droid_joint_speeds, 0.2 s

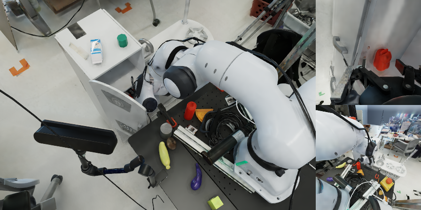R joints 8 99 4 -59 -140 160 -147, 625 129 37, 61 -8 -79, 75 38 55, 78. Camera 20 368 1212, 37 -24 -90, -57 -82 -2

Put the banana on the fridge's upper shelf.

[-0.01, -0.20, -0.05, -0.29, 0.12, 0.10, -0.05, 0.11]
